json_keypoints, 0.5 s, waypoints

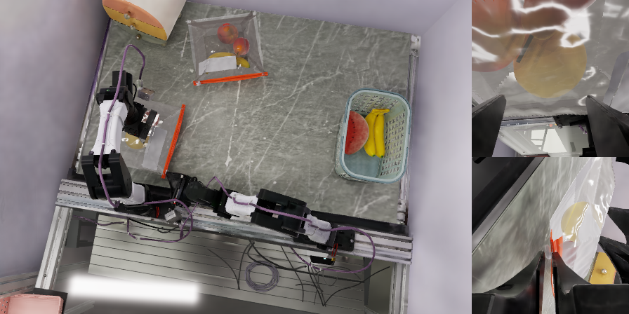R 106 235 45, 10 90 -42, 8 42 91, 10. L 219 376 89, -3 0 -100, -19 -98 0, 83. Camera -52 -11 1371, 19 3 -98, 17 -99 0
{"right": {"points": [94.0, 127.3, 95.5, 105.2, 229.1, 31.2, 107.5, 241.6, 58.5]}, "left": {"points": [223.0, 376.0, 209.4, 209.5, 325.9, 89.6, 229.1, 426.7, 89.3]}}

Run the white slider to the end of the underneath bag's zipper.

{"right": {"points": [90.4, 124.6, 95.7, 102.3, 222.8, 24.1, 106.8, 241.6, 64.8]}, "left": {"points": [230.0, 377.3, 198.2, 228.2, 323.3, 79.1, 242.7, 426.0, 77.5]}}
